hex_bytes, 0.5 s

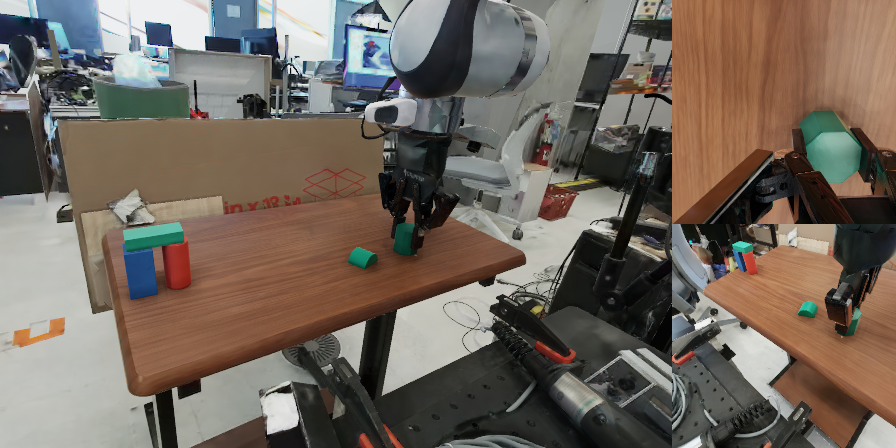R 134 250 550, 0 100 0, 61 0 -79, 38. Camera 275, 3 40 92, 100 -8 0

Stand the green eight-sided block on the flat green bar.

8037FA65E80180080AFF6
